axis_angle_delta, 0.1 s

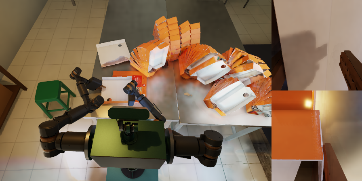R 412 38 50, -1 14 -99, -100 -8 0, 2. L 541 284 36, 7 -71 -70, 7 -70 71, 36. Camera -153 -34 1195, 51 2 -86, 4 -100 0

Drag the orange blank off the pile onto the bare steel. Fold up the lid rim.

right gripper: 0.0
left position: 0.0 -0.4 0.8; rotation: 0.99 0.12 0.01 6.1; gripper: 3.6
